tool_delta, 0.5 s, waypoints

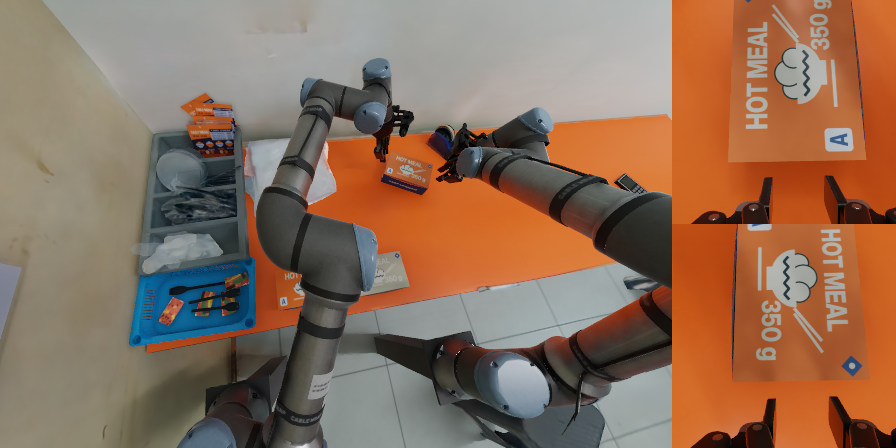R 446 689 501, -32 94 11, 32 0 95, 41. L 240 690 573, 32 94 -11, -33 0 -94, 40. Camera 777, 8 92 39, 100 -9 0

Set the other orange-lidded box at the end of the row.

R496500518500500501499 L496500518500500500501
